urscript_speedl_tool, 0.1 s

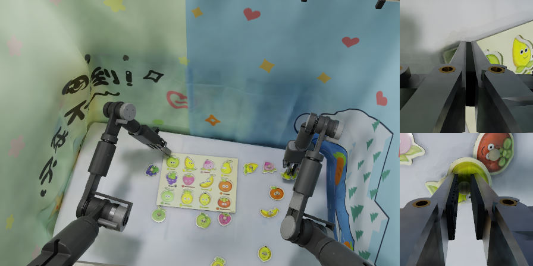R 360 1262 539, 4 100 -6, 100 -4 -8, 11. L -116 1293 635, 50 87 -3, 82 -48 -31, 0. Camera 1316, 1 87 49, 100 -1 0

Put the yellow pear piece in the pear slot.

speedl(in_tool([0.030, -0.072, -0.012, 0.02, 0.08, 0.61]), a=5) # right
rq_move(234) # right
speedl(in_tool([0.000, 0.000, 0.000, 0.00, 0.00, 0.00]), a=5) # left
rq_move(255) # left
